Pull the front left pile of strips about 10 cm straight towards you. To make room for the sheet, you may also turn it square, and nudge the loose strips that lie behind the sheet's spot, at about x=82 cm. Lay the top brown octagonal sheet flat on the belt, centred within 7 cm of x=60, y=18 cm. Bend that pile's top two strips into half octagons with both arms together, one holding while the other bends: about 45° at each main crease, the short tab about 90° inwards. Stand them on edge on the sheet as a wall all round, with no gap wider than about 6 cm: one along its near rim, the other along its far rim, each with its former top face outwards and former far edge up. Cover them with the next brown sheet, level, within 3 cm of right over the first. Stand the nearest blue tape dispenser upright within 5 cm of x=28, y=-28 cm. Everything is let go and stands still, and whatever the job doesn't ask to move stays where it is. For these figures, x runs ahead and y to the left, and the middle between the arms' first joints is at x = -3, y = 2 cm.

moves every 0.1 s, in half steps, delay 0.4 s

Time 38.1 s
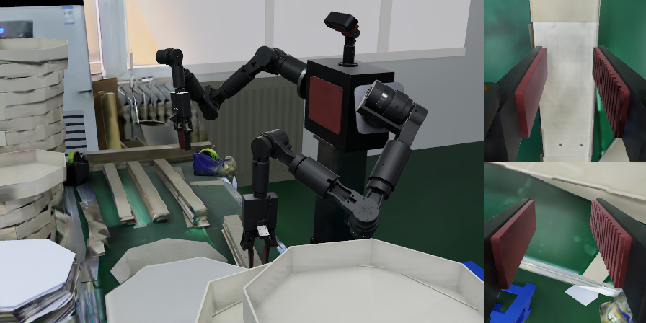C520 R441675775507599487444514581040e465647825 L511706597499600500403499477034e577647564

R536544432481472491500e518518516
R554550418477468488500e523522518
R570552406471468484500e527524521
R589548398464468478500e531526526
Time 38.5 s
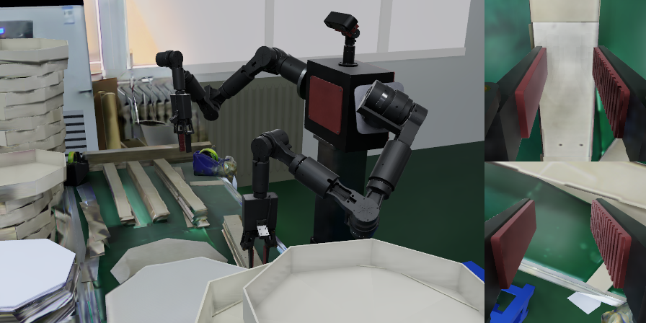C520 R443678768510598482436520574040e466649826 L511706597499600500403499477034e577647564

R603542396463472475500e534526529
R613532394459478470500e537526530
R618520394457484466500e539526533
R614510400458494464500e541524534
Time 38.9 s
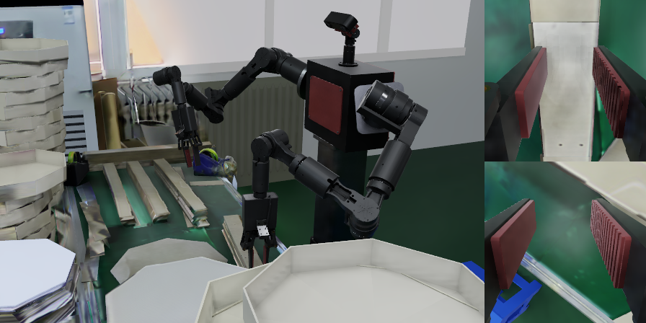C520 R456688749526590466424541551040e471653831 L511706597499600500403499477034e577647564

R603498405459502461500e542522536
R584494413461512460500e545520537
R561496424467520460500e545518537
R537502434474526459500e544516536
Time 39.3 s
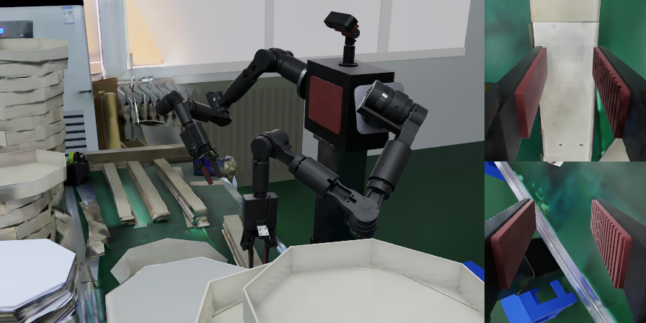C520 R479692727549568445432569525040e479658837 L511706597499600500403499477034e577647564

R515514443479532461500e541512534
R497530458487536464500e542510536
R484548472495536467500e539508533
R477560482499536472500e534506529
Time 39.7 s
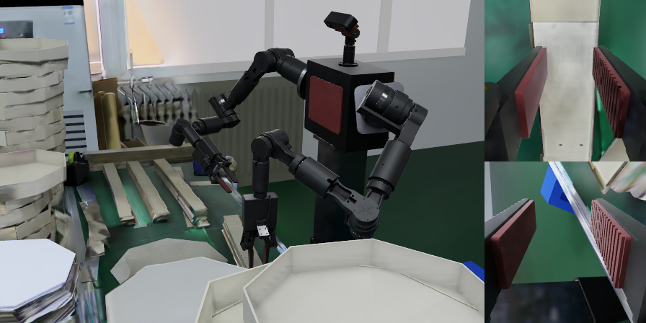C520 R492691710555536425456589511040e487662844 L511706597499600500403499477034e577647564

R474568491505534476500e531504526
R477568503508528479500e525502522
R482562508506522484500e521500517
R486550508506518489500e516500513
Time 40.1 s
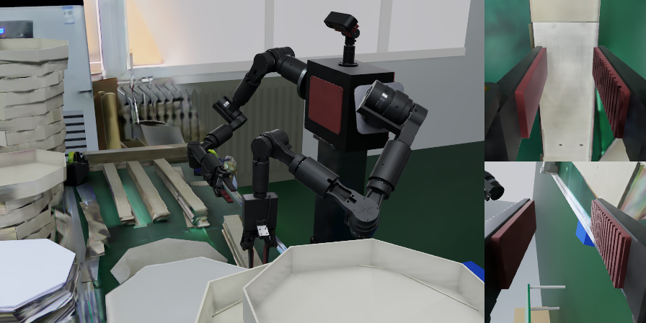C520 R489697703542521412477596512040e494663849 L511706597499600500403499477034e577647564

R493530505506510493500e510500509
R499512503e503500503
hold
hold
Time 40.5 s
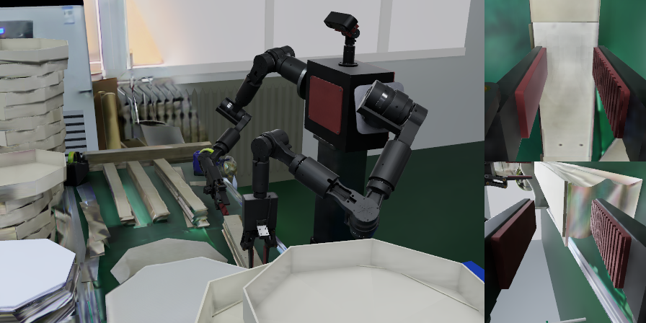C520 R484712703525521406493598520040e498664854 L511706597499600500403499477034e577647564

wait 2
L501508502e503504501
L501522508500498500500e507508506
L503526512e508510508
L503514507e504506505
L501504502
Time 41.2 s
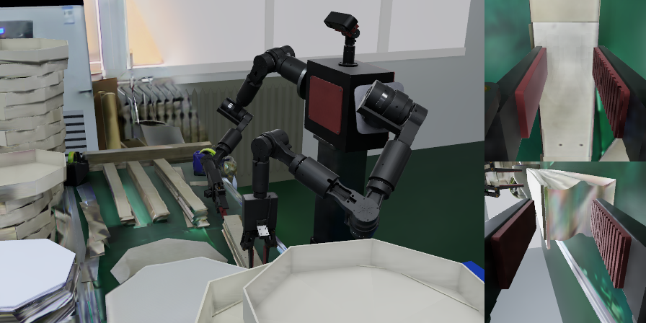C520 R484714704524522406495598522040e499664854 L511707597499600500403499477034e577648564

hold
hold
hold
L500502500
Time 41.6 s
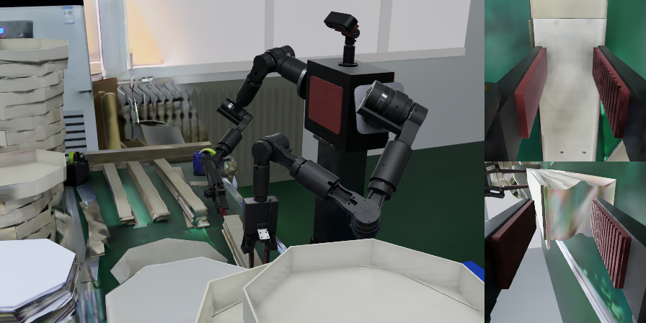C520 R484714704524522406495598522040e499664854 L511710598499600500403499476034e578649565

L501504502
L501506502
L500506500
L500506500
L500504500
L500504500
L500506500
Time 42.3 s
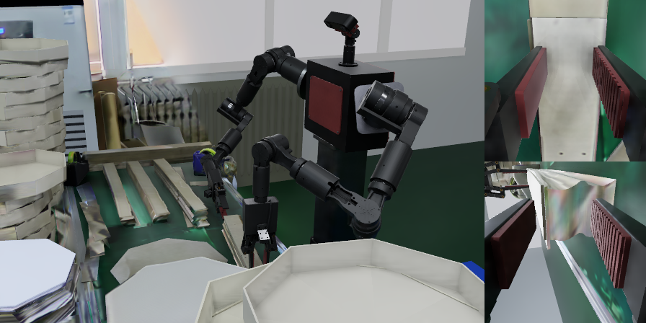C520 R484714704524522406495598522040e499664854 L511711598499600500403499476034e578649565

L500506500
L500500500
hold
hold
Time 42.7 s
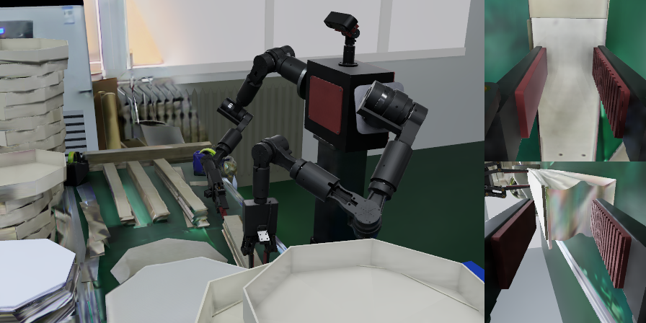C520 R484714704524522406495598522040e499664854 L511711598499600500403499476034e579649565

L500498500
L502496499
hold
L500498500
L503496501
L503496501500498500527
L500500500500498500527
L500500500500500500521
L500498500500500500505
hold
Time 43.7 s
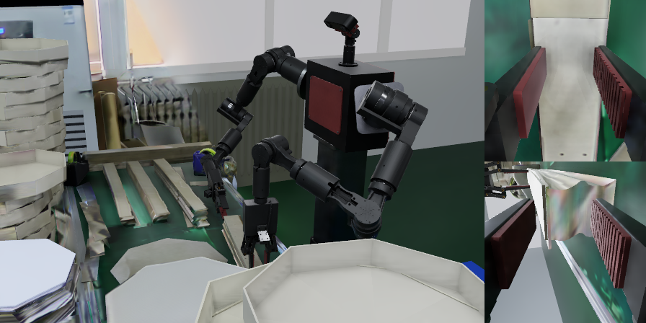C520 R484714704524522406495598522040e499664854 L511711598499600500403499476038e579649565

hold
hold
L500508500
L500516500
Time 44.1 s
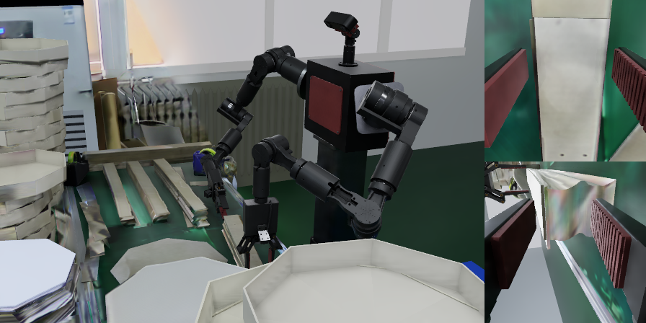C520 R484714704524522406495598522040e499664854 L512711598499600500403499475061e579649565

L500510500500500500493
L500504500500500500493
L500500500500500500494
hold
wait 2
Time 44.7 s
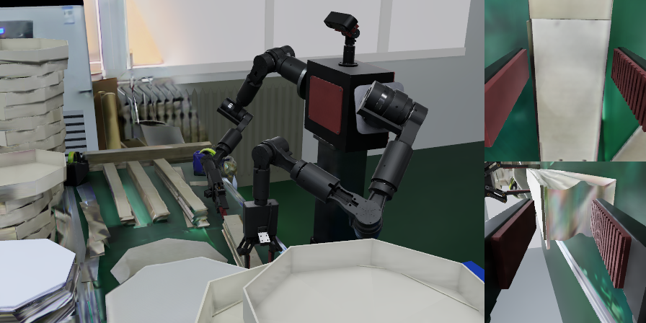C520 R484714704524522406495598522040e499664854 L511712598499600500403499475058e579649565

hold
L500496500500500500490
L500492500500500500490
L500494500500500500493
L500498500500500500495
L499494503500500500495
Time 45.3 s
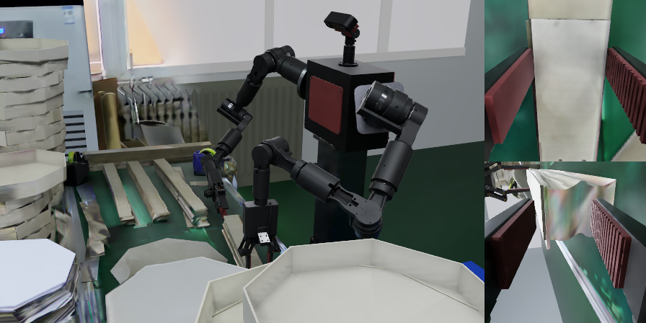C520 R484714704524522406495598522040e499664854 L511712598499600500403499475052e579649565

L498490505500500500495
L495492518500500500505
L493496525
L491498530
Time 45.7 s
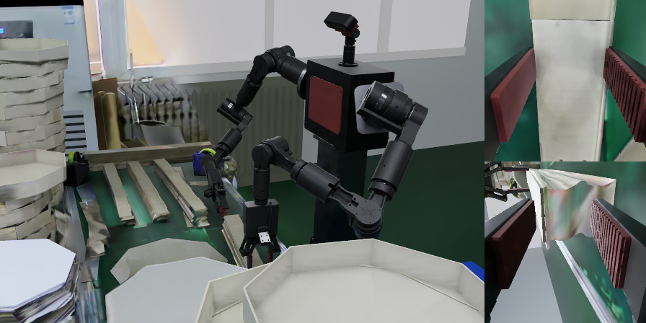C520 R484714704524522406495598522040e499664854 L512712598499600500403499475049e579650566

L491500530
L491500530
L493500529
L494500522
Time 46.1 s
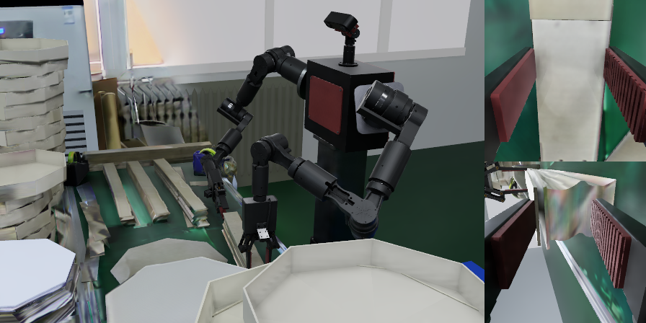C520 R484714704524522406495598522040e499664854 L511711602499600500403499475049e576650567

L494500522
L494500527
L491500530e484516529
L492500523e489518529
